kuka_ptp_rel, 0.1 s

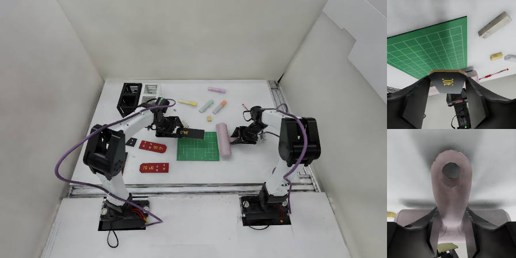R joints -1 107 63 -46 -19 89, 317 -219 24, 1 33 -95, -100 0 -1, 29. L joints -26 107 77 -44 15 -103, 345 66 85, 14 -34 -93, 96 -19 21, 49. Camera -110 19 852, 52 -3 -85, -4 -100 0

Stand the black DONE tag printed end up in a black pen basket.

R: PTP_REL {A1 0.00, A2 -0.09, A3 -0.11, A4 0.14, A5 -0.02, A6 0.01}
R: GRIP(0.0)
L: PTP_REL {A1 0.61, A2 -0.85, A3 0.58, A4 0.52, A5 -0.02, A6 2.46}
L: GRIP(38.5)
